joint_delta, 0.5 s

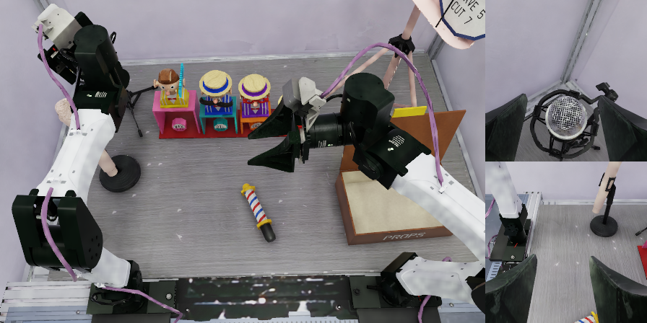R joints 37 68 66 -3 -54 -5, 190 8 369, -3 100 -6, 100 3 0, 51. L joints -4 87 77 9 -51 -15, 457 398 372, 68 73 -1, 71 -66 24, 69. Camera -167 13 957, 49 3 -87, -2 -100 -4

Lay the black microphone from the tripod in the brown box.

R496483512516493498501 L500500500500500500501
